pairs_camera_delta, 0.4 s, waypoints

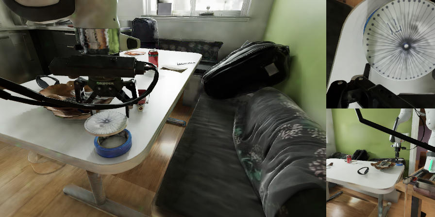R -141 21 431, -4 86 51, -100 -2 -5, 88. Camera 307, 3 -87 -50

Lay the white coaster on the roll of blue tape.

position x=+5 y=+19 z=+11 rotation rx=+0.8 ry=-0.9 rz=-1.6 grip=-10
